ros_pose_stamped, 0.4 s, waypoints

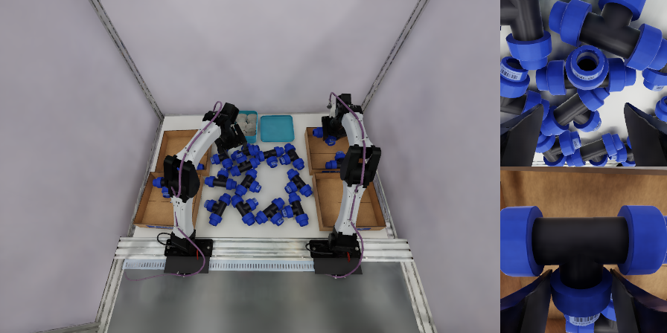R 506 -344 90, 37 2 -93, 4 -100 -1, 55. L 401 110 142, 26 -9 -96, 37 -91 19, 76. Camera -159 -4 981, 49 5 -87, 1 -100 -5
right_pose: {position: {x: 0.5058, y: -0.3437, z: 0.0897}, orientation: {x: -0.982, y: -0.017, z: -0.189, w: 0.006}}
right_gripper: {position: 0.0547}
left_pose: {position: {x: 0.4010, y: 0.1099, z: 0.1418}, orientation: {x: 0.970, y: 0.197, z: 0.119, w: 0.072}}
left_gripper: {position: 0.0755}

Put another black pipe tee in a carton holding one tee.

right_pose: {position: {x: 0.5162, y: -0.3477, z: 0.0962}, orientation: {x: -0.976, y: 0.003, z: -0.217, w: 0.003}}
right_gripper: {position: 0.0138}
left_pose: {position: {x: 0.4033, y: 0.1028, z: 0.1278}, orientation: {x: 0.969, y: 0.212, z: 0.114, w: 0.054}}
left_gripper: {position: 0.0764}
